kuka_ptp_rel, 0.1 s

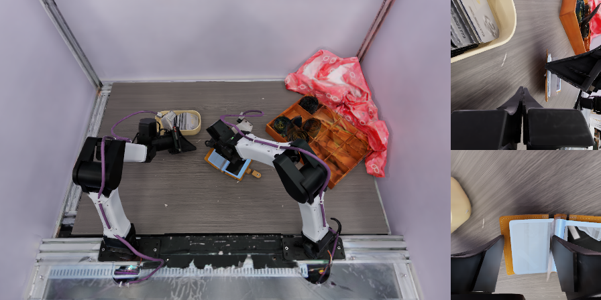R joints 43 115 77 -22 22 73, 369 -5 34, 59 4 -80, -46 -80 -39, 72. L joints -9 112 49 25 46 -27, 381 112 36, 43 -80 -42, -31 -57 76, 0. Camera -158 -29 966, 49 1 -87, -1 -100 -2

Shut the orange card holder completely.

R: PTP_REL {A1 0.10, A2 -0.04, A3 -0.13, A4 0.18, A5 0.27, A6 -0.04}
R: GRIP(70.3)
L: PTP_REL {A1 -1.32, A2 0.51, A3 -0.54, A4 1.77, A5 -0.94, A6 -0.95}
